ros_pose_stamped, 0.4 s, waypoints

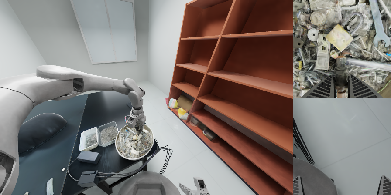R 203 -283 -177, 50 -2 -87, 0 -100 2, 119. L 451 84 99, 0 0 -100, 44 90 0, 21. Base. Camera 48 23 675, 84 1 -54, 1 -100 0
right_pose: {position: {x: 0.2029, y: -0.2828, z: -0.1771}, orientation: {x: 0.966, y: 0.001, z: 0.258, w: 0.009}}
right_gripper: {position: 0.1190}
left_pose: {position: {x: 0.4510, y: 0.0838, z: 0.0989}, orientation: {x: 0.228, y: 0.974, z: -0.001, w: 0.001}}
left_gripper: {position: 0.0206}
base: {forward: 0.0000, left: 0.0000, turn_left: 0.000}

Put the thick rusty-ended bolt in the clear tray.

right_pose: {position: {x: 0.2032, y: -0.2826, z: -0.1770}, orientation: {x: 0.966, y: 0.001, z: 0.258, w: 0.010}}
left_pose: {position: {x: 0.4507, y: 0.0839, z: 0.1108}, orientation: {x: 0.221, y: 0.975, z: -0.001, w: 0.000}}
left_gripper: {position: 0.0000}
base: {forward: -0.0001, left: 0.0002, turn_left: 0.000}
